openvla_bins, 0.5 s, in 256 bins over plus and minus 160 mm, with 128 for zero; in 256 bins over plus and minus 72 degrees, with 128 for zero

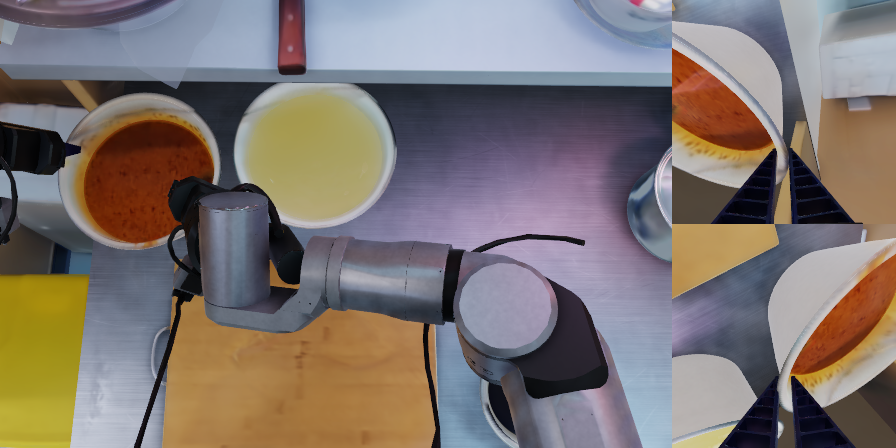R -172 -45 902, -28 -22 93, -87 -36 -35, 14. L -368 -103 916, 31 -1 95, -93 -19 31, 14. Camera 973, 0 -26 -97

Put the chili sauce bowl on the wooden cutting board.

127 128 127 128 128 128 61 129 127 127 128 128 128 62
